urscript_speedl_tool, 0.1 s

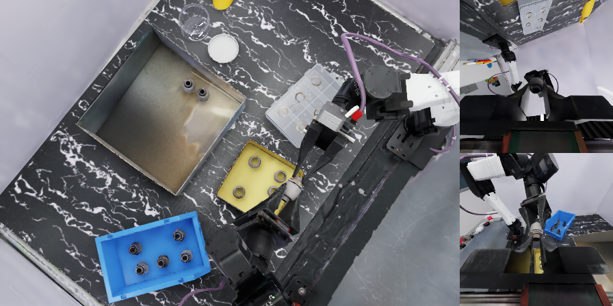R 138 723 61, -56 -9 -82, -83 10 56, 18. L 108 732 19, 34 59 73, -74 -32 60, 31. Camera 1027, 0 99 14, 100 0 0

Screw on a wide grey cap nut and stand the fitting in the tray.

speedl(in_tool([-0.015, -0.010, -0.049, 0.05, -0.05, 0.01]), a=5) # right
rq_move(154) # right
speedl(in_tool([0.009, -0.017, -0.027, 0.00, 0.01, 0.10]), a=5) # left
rq_move(255) # left
